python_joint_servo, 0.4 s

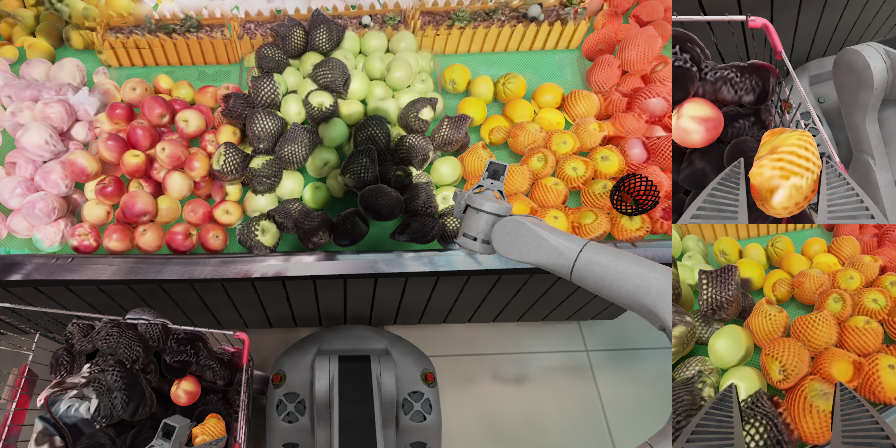R joints 53 -46 -140 -113 160 -2 -62, 649 -278 93, 59 -27 -76, -37 -93 4, 99. L joints 160 34 -44 -142 -34 48 -26, 201 361 -240, 40 -24 -88, -35 -93 9, 75. Camera 74 31 1016, 49 2 -87, 0 -100 -2
right.servo_j([0.918, -0.803, -2.445, -1.965, 2.790, -0.030, -1.091])
right.gripper.move(0.099)
left.servo_j([2.788, 0.594, -0.762, -2.473, -0.598, 0.843, -0.445])
left.gripper.move(0.075)

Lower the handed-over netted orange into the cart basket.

right.servo_j([0.699, -0.523, -2.418, -1.569, 2.926, -0.016, -1.101])
right.gripper.move(0.098)
left.servo_j([2.712, 0.625, -0.596, -2.318, -0.518, 0.728, -0.409])
left.gripper.move(0.065)
